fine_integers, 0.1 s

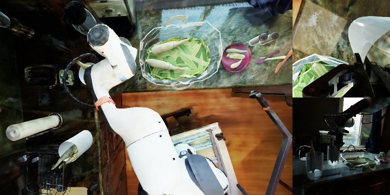R 695 157 385, 2 0 -100, 98 19 2, 5. Camera 490 51 1066, -4 9 -100, -31 -95 -7
69450,15668,38485,19910,24065,222,513

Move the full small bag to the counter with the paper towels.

63932,16415,40780,18240,25403,251,12
